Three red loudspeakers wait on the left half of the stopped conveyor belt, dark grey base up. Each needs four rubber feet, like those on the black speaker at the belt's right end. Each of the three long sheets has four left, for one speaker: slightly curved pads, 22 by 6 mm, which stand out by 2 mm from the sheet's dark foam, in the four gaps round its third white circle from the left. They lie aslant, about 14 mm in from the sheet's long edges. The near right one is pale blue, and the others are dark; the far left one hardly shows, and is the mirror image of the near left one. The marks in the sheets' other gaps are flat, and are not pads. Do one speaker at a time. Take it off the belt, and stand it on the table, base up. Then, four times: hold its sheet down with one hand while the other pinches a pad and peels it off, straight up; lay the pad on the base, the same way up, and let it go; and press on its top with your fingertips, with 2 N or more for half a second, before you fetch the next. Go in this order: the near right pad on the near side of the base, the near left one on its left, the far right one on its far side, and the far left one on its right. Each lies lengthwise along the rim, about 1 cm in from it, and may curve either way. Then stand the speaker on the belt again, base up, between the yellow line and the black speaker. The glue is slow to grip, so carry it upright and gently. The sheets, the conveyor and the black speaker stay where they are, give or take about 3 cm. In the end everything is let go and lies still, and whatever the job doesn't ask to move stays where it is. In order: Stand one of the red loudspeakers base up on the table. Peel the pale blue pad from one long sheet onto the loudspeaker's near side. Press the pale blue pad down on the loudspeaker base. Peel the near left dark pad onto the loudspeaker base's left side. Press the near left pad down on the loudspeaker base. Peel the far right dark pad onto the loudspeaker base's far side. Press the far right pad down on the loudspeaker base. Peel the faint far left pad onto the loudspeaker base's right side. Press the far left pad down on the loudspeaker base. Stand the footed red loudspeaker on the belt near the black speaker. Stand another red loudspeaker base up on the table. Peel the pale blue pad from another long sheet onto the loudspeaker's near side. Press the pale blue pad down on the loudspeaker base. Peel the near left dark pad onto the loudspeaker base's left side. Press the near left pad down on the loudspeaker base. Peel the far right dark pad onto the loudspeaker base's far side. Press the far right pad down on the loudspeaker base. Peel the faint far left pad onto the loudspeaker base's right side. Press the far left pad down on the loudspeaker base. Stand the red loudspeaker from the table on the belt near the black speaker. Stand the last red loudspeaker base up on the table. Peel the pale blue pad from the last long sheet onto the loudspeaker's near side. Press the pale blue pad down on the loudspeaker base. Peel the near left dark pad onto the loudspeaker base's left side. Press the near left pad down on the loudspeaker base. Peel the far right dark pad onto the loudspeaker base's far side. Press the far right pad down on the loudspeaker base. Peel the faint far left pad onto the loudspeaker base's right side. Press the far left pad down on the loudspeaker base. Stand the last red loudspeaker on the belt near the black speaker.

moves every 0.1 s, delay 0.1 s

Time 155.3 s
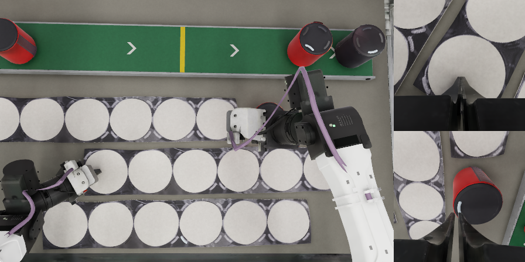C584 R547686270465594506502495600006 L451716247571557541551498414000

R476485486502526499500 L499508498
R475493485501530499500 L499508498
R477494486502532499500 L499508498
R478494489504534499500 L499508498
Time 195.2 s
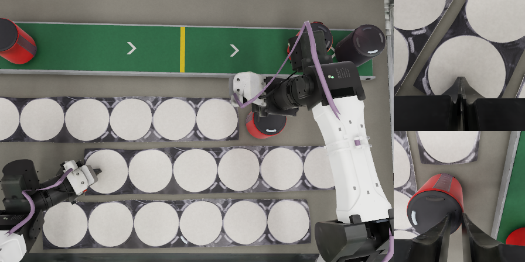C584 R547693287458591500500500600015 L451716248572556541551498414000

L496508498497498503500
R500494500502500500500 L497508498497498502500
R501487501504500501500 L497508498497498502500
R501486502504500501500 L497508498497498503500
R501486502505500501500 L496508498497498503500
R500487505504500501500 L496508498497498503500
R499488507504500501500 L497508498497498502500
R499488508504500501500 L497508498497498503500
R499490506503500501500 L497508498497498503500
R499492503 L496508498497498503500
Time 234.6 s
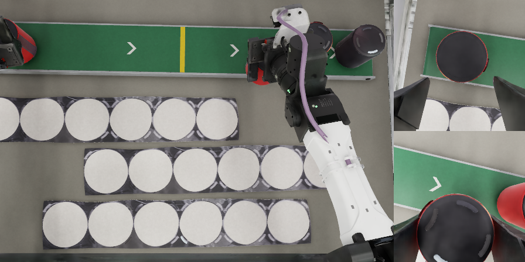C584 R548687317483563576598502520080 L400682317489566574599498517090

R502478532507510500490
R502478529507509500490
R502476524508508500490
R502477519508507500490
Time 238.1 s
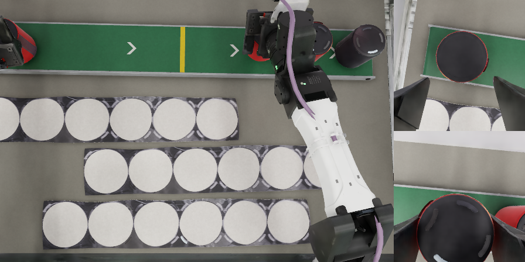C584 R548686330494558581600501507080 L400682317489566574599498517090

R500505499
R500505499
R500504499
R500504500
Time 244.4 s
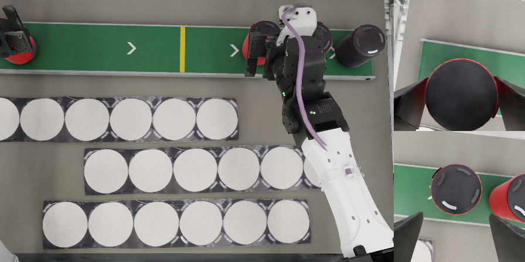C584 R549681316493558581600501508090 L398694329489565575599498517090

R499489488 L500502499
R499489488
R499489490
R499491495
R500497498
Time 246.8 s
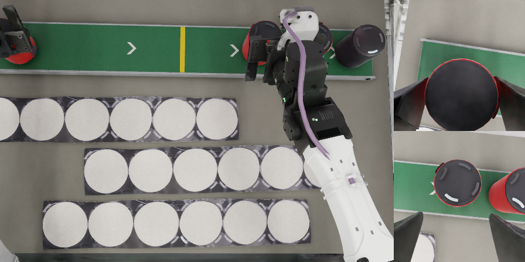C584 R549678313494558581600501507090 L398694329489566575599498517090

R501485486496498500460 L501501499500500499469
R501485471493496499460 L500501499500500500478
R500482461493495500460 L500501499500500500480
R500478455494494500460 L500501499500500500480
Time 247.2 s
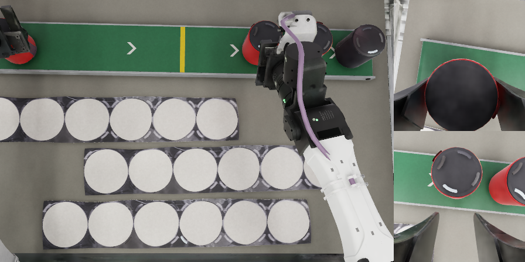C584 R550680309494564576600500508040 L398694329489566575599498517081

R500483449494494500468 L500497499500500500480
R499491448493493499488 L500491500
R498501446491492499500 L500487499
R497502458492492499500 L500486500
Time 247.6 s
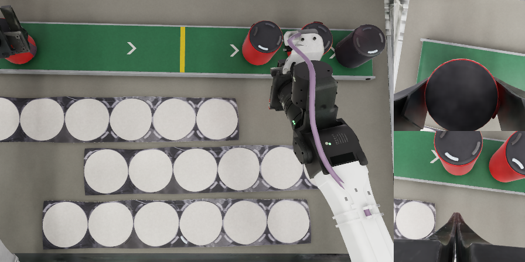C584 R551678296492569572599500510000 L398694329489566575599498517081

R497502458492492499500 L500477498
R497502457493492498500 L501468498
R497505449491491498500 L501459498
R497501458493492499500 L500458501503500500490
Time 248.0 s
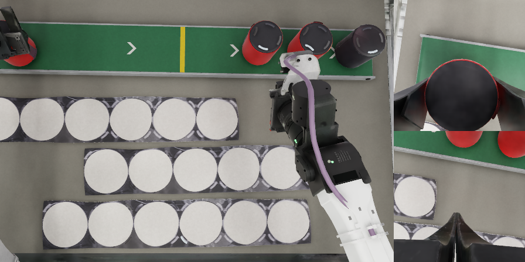C584 R551681285490576564599500515000 L398694327489569572599498517081

R498502459494492499500 L503455494506501501490
R499506458493492498500 L507455484507502501490
R499511450491492498500 L511453474508503501490
R498506459493492498500 L509446480510502501490
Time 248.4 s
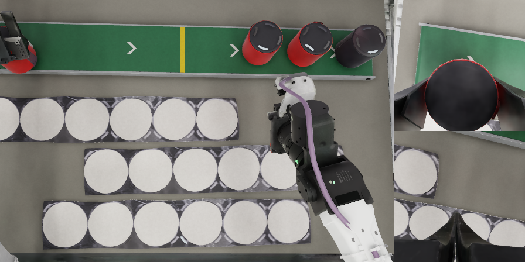C584 R551684273489581558598500519000 L399694322490573567599498517081

R498506460493492498500 L510444481512503502490
R499508458493492498500 L513447482513504502490
R499513451491492498500 L516455474512505501490
R500510459492493498500 L514456484513505501490
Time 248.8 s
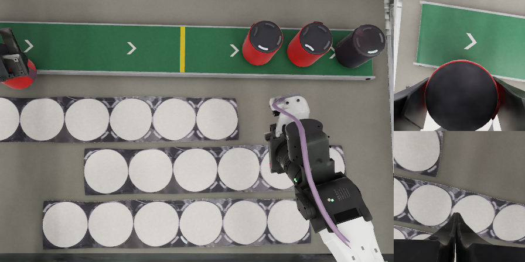C584 R551688262488585551597500524000 L401691310490575566599498516081

R500510460492493498500 L514454487514505502490
R500512460492492498500 L514455488515505502490
R500517452490492497500 L516458480514505502490
R500512459492492498500 L514459486514505502490
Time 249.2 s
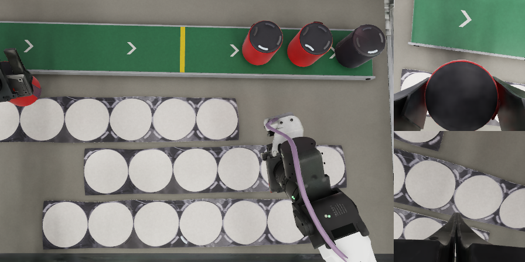C584 R552692251488589544596500528000 L405690300492575566599498514081

R500513460492493498500 L513460487514505502490
R501515459492493498500 L513462487515505502490
R501520453490492497500 L515467480513505502490
R501515461492493497500 L514467486513505502490
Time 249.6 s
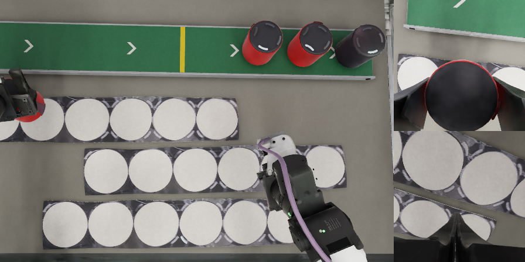C584 R552698240488592536594499533000 L408689290493574567599498512081

R501516463492494497500 L514466488513505502490
R502519462492494497500 L513468486513505502490
R503525456490494496500 L515473479512505501490
R503519465492495497500 L512473485512505501490
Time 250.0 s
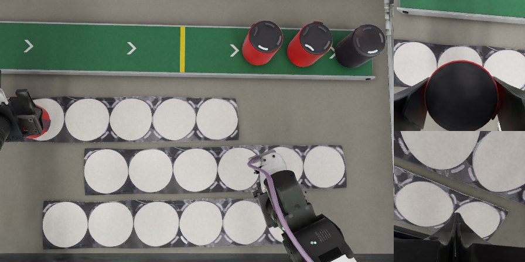C584 R552704229489595528592499539000 L412688281495574568599498510081

R502520472492496497500 L513474485512505501490
R501523477492496497500 L514476483512505501490
R501528476491496497500 L517481477511505501490
R500529483493497498500 L518483473511505501490
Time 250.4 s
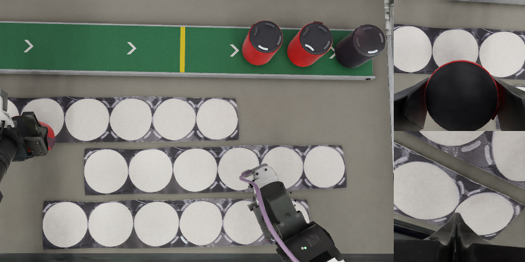C584 R552711221492598520590499544000 L416689270497573568600497507081

R499526491496499499500 L517484474511505501490
R498523497 L514487475510504501490
R497515499 L512490480510503501490
R497508499 L510492485509503501490
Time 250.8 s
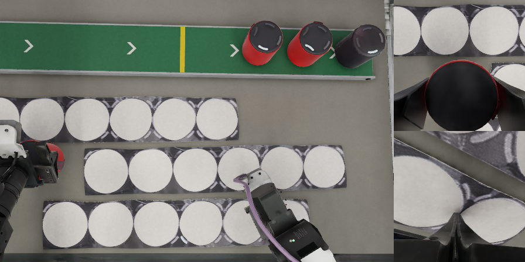C584 R553718218494599514589499545000 L421691258501571570600497502081

R497508499 L508494489508502501490
R497508499 L506492494508501501490
R497508499 L504488500509500500490
R497507499 L502488506509500500490
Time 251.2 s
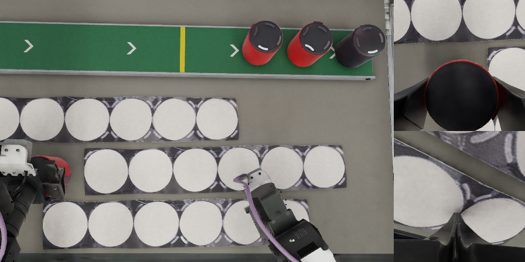C584 R553718218494599514589499545000 L424694251503572570600498498081

R497507499 L501489509509500500490
R497508499 L501490511509500500490
R497508499 L501490512510500500490
R497507499 L501489514510500500490
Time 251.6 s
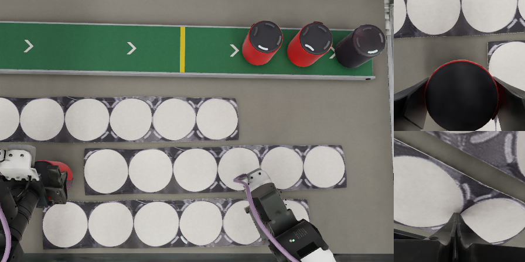C584 R553718218494599514589499545000 L424697248503572569600498498081

R497507499 L501488515511500500490
R497508499 L501485516511500500490
R497508499 L501483516510500500490
R497507499 L501481516510500500490
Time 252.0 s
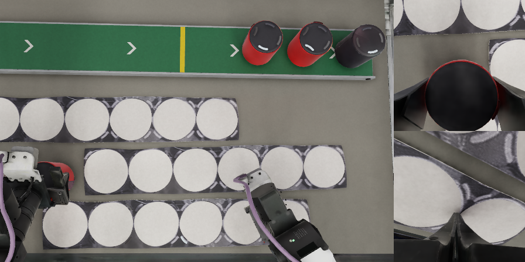C584 R553718218494599514589499545000 L424700248503572569600498498081

R497507499 L501481516510500500490
R497508499 L501481515510500500490
R497507499 L501481515509500500490
R497507499 L501483513508500500490
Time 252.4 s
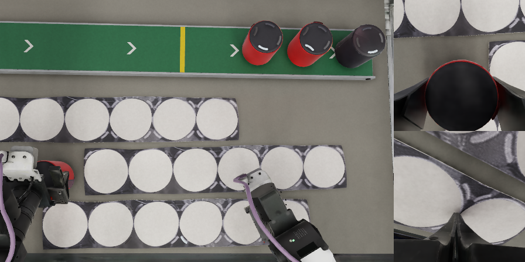C584 R553718218494599514589499545000 L424699249503571571600498498081

R497507499 L501485510507500500490
R497508499 L500487508505500500490
R497508499 L499490506504500500490
R497508499 L499493504
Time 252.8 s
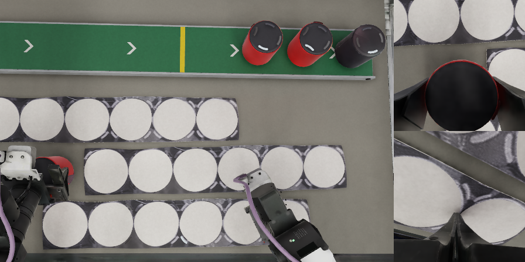C584 R553718218494599514589499545000 L425697251503567574600498497081

R497507499 L499495503
R497508499 L499496502
R497508499 L499497502
R497508499
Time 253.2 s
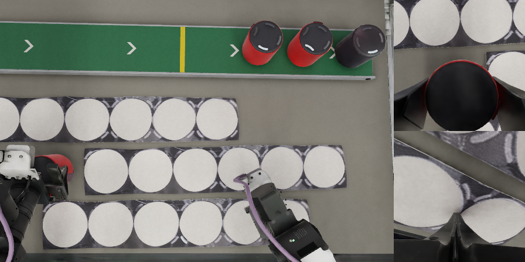C584 R553718218494599514589499545000 L425695252503566575600498497081

R497507499
R497507499
R497508499
R497508499 L501505502501500500490
R497507499 L501509504502500500490
R497507499 L500514503
R497507499 L499521500
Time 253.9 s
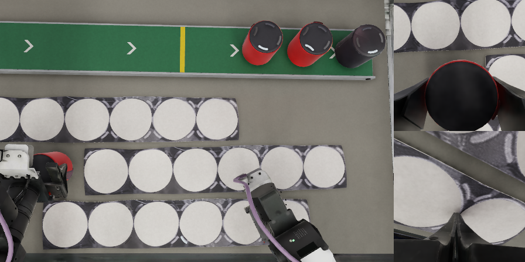C584 R553718218494599514589499545000 L425694254503563577600498497081

R497508499 L499526495497500500490
R497508499 L500527492496500500490
R497508499 L500524492496500500490
R497507499 L501522493496500500490
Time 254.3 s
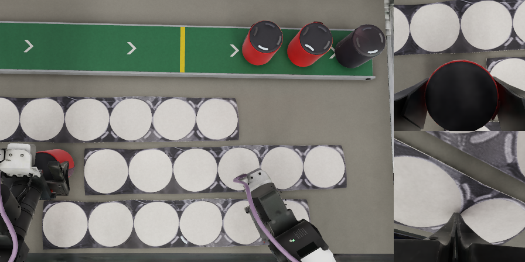C584 R553718218494599514589499545000 L425697254503562578600498497081

R497507499 L500522492495500500490
R497507499 L500524491495500500490
R497507499 L499523490495500500490
R497508499 L500521490495500500490
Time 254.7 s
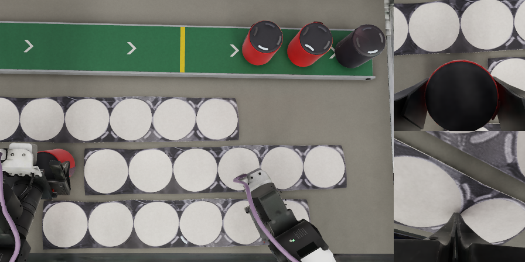C584 R553718218494599514589499545000 L425698254503563578600498497081

R497507499 L500518490495500500490
R497507499 L501516491496500500490
R497507499 L500517491496500500490
R497508499 L500517491496500500490
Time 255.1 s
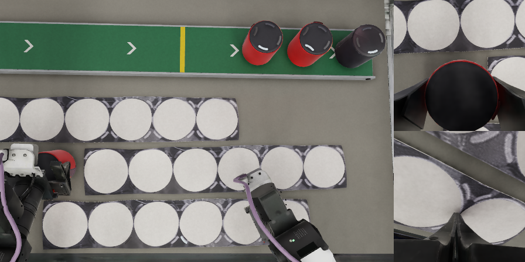C584 R553718218494599514589499545000 L425699254503563578600498497081

R497507499 L499515492496500500490
R497507499 L500509495497500500490
R497507499 L500505497
R497507499 L501505497
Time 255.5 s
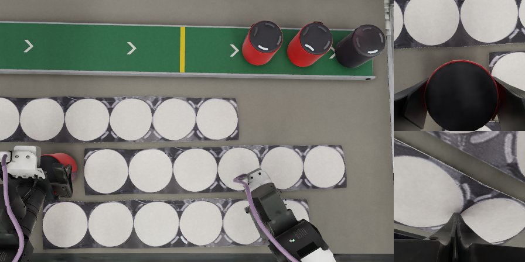C584 R553718218494599514589499545000 L425702253503565576600498497081

R497507499 L500505497
R497508499 L500504497
R497507499 L500504497
R497507499 L500504497
R497507499 L500504497
R497508499 L499504497
R497507499 L500504497
R497507499 L500504497
R497507499 L500504497
R497507499 L500504497
R497508499 L500504496
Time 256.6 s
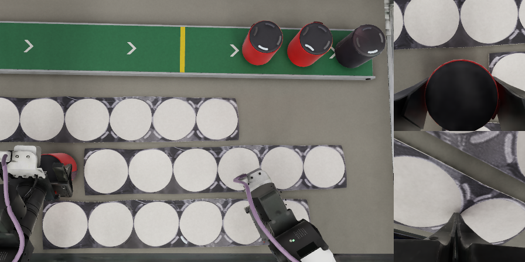C584 R553718218494599514589499545000 L425702253503564577600498497081

R497507499 L500503496
R497507499 L500504496
R497507499 L500503497
R497507499 L500503497
R497507499 L499503497
R497508499 L499503497498500500514
R497508499 L499503497498500500511
R497507499 L500503497498500500510
R497507499 L501498501
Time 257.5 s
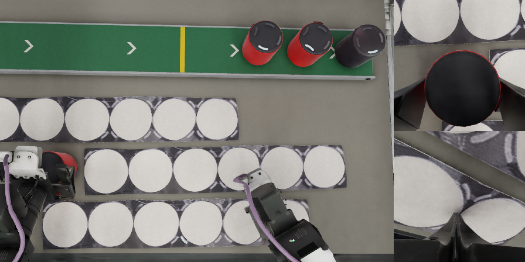C584 R553718218494599514589499545000 L425704251503567574600498497090

R497508499 L501493505503500500500
R497508499 L500492506504500500500
R497507499 L500492506504500500500
R497507499 L499484499504500500500
R497507499 L500477491504500500500
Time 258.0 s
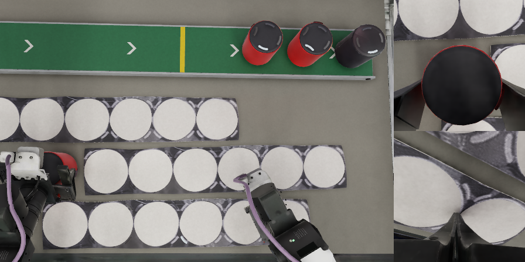C584 R553718218494599514589499545000 L425705250503568573600498497090

R497508499 L500464476503500500500
R497507499 L500457464
R497508499 L502460460497506500500
R497508499 L506468459493513501500
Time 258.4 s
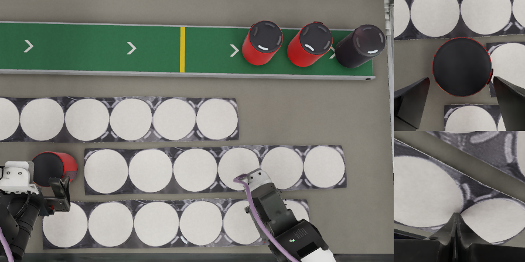C584 R553718218494599514589499545000 L424693245503562578600498497090

R497507499 L515485461489521502500
R497507499 L524496461486526502500
R497508499 L533500464487530502500
R497508499 L537498468490531501500
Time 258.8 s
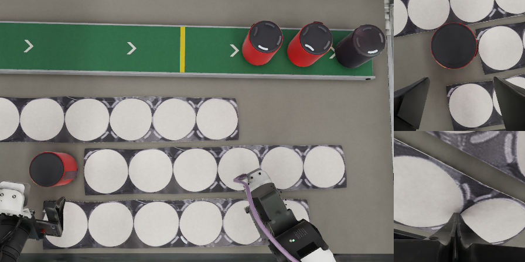C584 R553718218494599514589499545000 L427686235513566574599499483090

R497507499 L541497472492532501500
R497508499 L541497474493532501500
R497507499 L541498476494531502500
R497507499 L540499478494530502500
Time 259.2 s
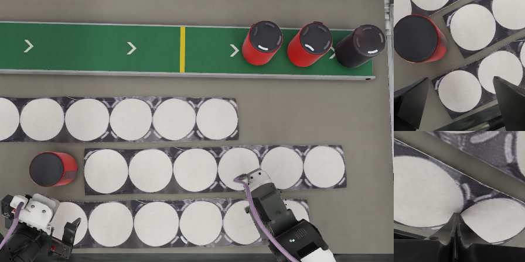C584 R553718218494599514589499545000 L438686227531572562590499456090

R497507499 L539501480494530503500
R497508499 L538501481494529503500
R497508499 L538501483495529503500
R497507499 L538501483496528503500
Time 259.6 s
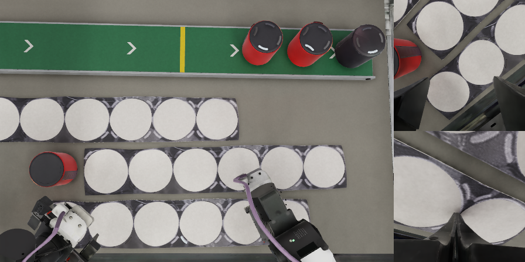C584 R553718218494599514589499545000 L450688221543577546573499432090

R497507499 L538502484497528503500
R497508499 L538501485497528503500
R497507499 L539500487498528502500
R497507499 L540500489499528502500
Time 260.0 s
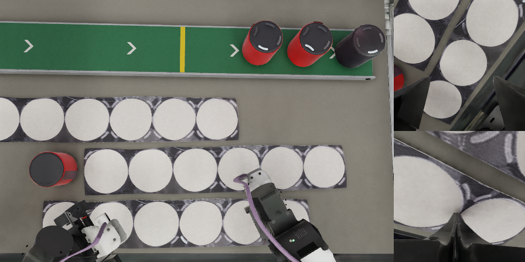C584 R553718218494599514589499545000 L460692215548583528552498415090

R497507499 L541500489500529501500
R497507499 L542500490500529500500
R497508499 L543500490501529500500
R497507499 L544500490501530500500
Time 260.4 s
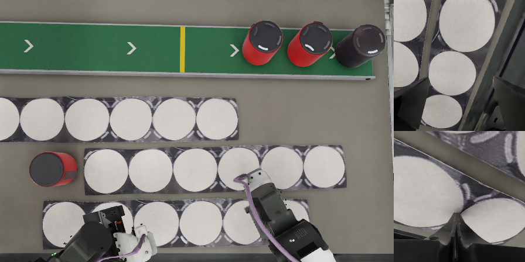C584 R553718218494599514589499545000 L470696211547587511528497404090

R497507499 L544501490501530500500
R497507499 L543503490500530500500
R497507499 L542505490501530500500
R497507499 L542505488501530500500
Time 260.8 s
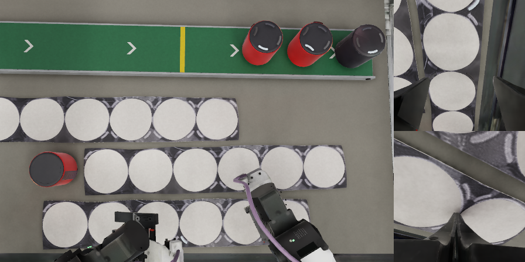C584 R553718218494599514589499545000 L481699208544590498501497400090

R497508499 L542506488501530500500
R497507499 L541507488500530500500
R497507499 L539509488500531501500
R497507499 L536511488500531501500
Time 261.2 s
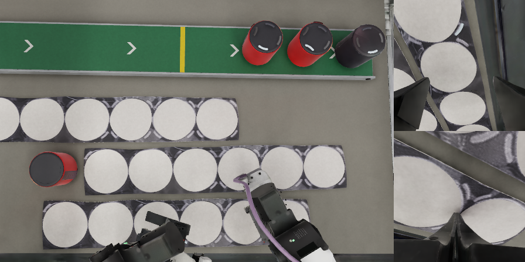C584 R553718218494599514589499545000 L491703205537592488474498403090

R497507499 L531512487501531501500
R497507499 L525512487500530502500
R497507499 L516507488499523501500
R497507499 L512507490499523502500
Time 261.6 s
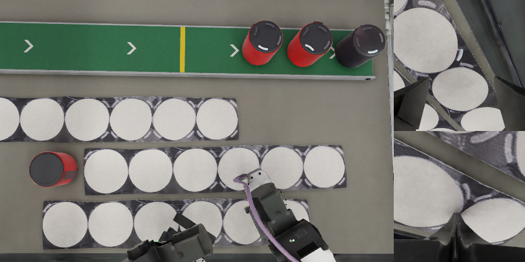C584 R553718218494599514589499545000 L500709204530594482450500413090

R497508499 L508507489499522502500
R497507499 L507507489498521503500
R497507499 L504508489498517503500
R497507499 L500507491497512502500
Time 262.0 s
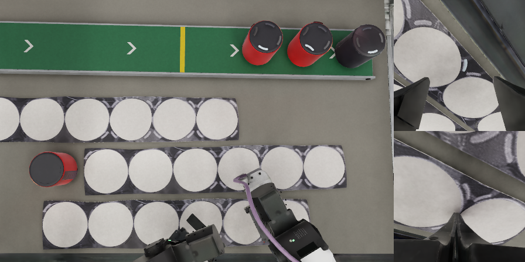C584 R553718218494599514589499545000 L504712203525595480435501424090

R497507499 L499506491497510501500
R497507499 L499507492497508501500
R497507499 L499509491497508502500
R497507499 L498510491496506502500
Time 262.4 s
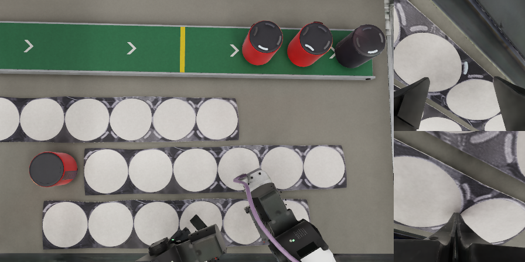C584 R553718218494599514589499545000 L504713203523595479430501428090

R497507499 L498507491496505502500
R497507499 L498504491496504501500
R497507499 L498503491496504501500
R497508499 L498503491496503501500
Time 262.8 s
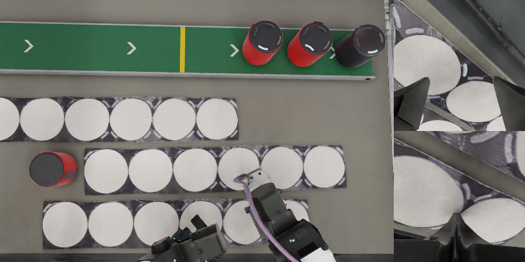C584 R553718218494599514589499545000 L504715203522595478428500430090

R497507499 L498503491496503501500
R497508499 L498503491496503501500
R497507499 L498502492497502501500
R497507499 L498501494
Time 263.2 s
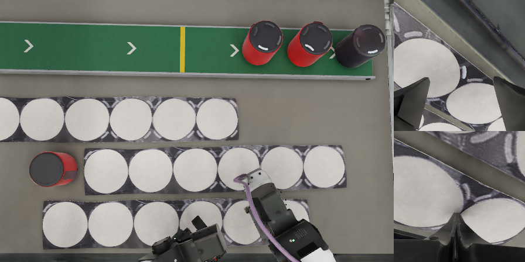C584 R553718218494599514589499545000 L504715202522595477427500432090

R497507499 L498501497
R497507499 L498501498
R497507499 L497501499
R497507499 L497501500
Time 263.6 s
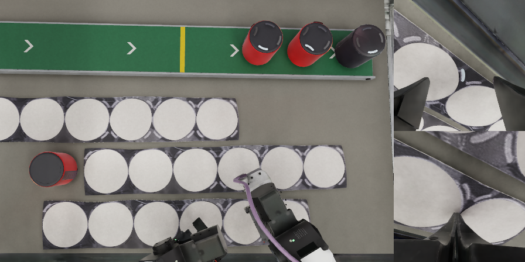C584 R553718218494599514589499545000 L504715201522594475426499432090

R497508499 L497501500
R497507499 L498500500
R497507499
R497507499
R497508499
R497507499
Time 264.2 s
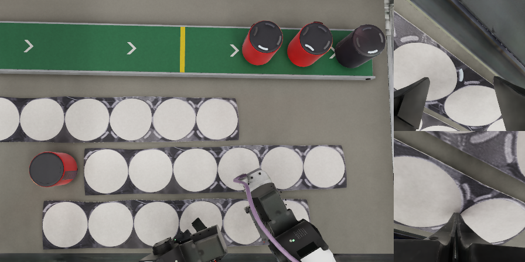C584 R553718218494599514589499545000 L504715201521594475426498432090

R497507499
R497507499 L500502501500500500460
R497508499 L501503502500500500460
R497507499 L501505502500500499460
R497507499 L501506502500500499466
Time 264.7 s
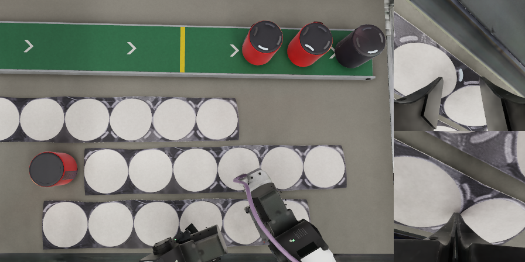C584 R553718218494599514589499545000 L504716201521595475426498432050

R497507499 L502507502501500499470
R497508499 L504507503501500498484
R497507499 L504508504
R497507499 L504508503
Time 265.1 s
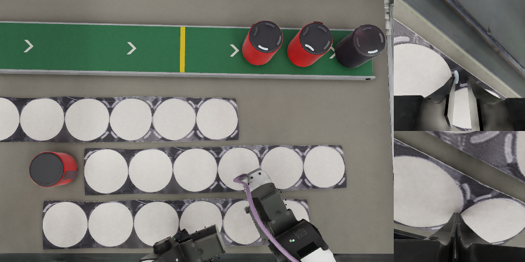C584 R553718218494599514589499545000 L502718200519595474426496432018

R497507499 L505505504
R497507499 L504504504
R497507499 L504504504
R497508499 L504504503
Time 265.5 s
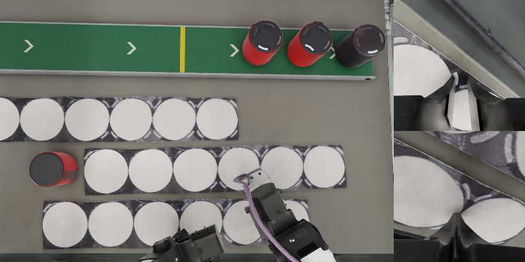C584 R553718218494599514589499545000 L502718200519595474426496432018

R497507499 L504504503
R497507499 L504503503
R497507499 L504503504
R497508499 L504503504
R497507499 L504496504
R497507499 L505488504
R497507499 L505488504
R497507499 L506488505
R497507499 L506489505
R497507499 L506489505
R497507499 L506489505
R497507499 L506489505
R497507499 L506490504
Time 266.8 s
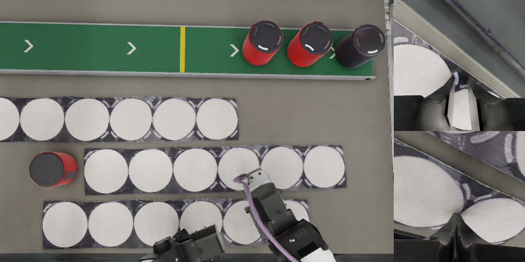C584 R553718218494599514589499545000 L502718200519595474426496432018

R497507499 L506491503
R497507499 L505493502
R497508499 L504495502
R497507499 L502498501
